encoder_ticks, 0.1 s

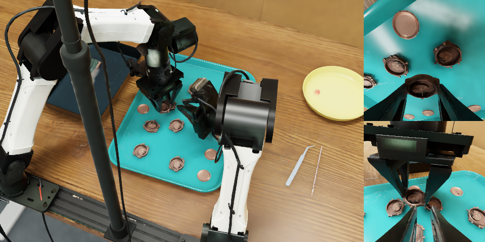R joints 11 111 33 43 -60 -31, 325 -35 76, 24 93 -27, 97 -24 3, 14. L joints -31 122 93 -64 9 -97, 325 19 60, -11 -12 -99, 90 -44 -5, 37. Camera -343 -303 999, 55 22 -81, 38 -93 0
2172,3306,2428,2542,1367,1695,14,1692,3436,3111,1325,2145,942,37

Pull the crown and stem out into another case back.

2193,3323,2411,2583,1377,1743,14,1693,3397,3088,1344,2156,844,26
